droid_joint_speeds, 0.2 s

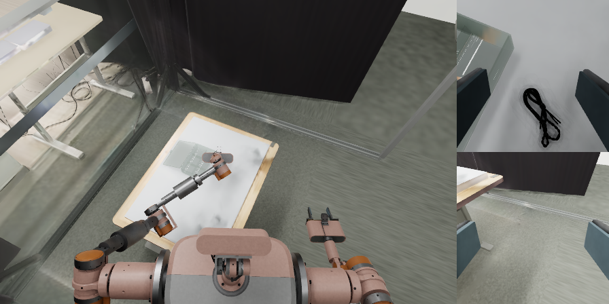R joints 60 -74 -79 -122 19 24 -1, 374 -413 98, 94 0 -34, 1 -100 3, 78. L joints -128 -106 143 -65 5 78 -55, 666 54 75, 56 -4 -83, -3 -100 4, 64. Camera -128 22 1316, 56 -1 -83, 2 -100 2

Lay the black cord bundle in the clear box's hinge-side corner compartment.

[0.00, 0.00, 0.00, 0.00, 0.00, 0.00, 0.00, 0.00, -0.17, 0.04, 0.30, 0.20, -0.24, -0.14, -0.25, 0.21]
